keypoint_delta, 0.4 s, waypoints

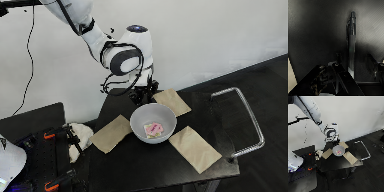R -39 619 603, 0 100 1, 81 0 58, 45. Camera 632, -5 69 72, 100 7 0

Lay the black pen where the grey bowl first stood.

R500497498504501503496501498
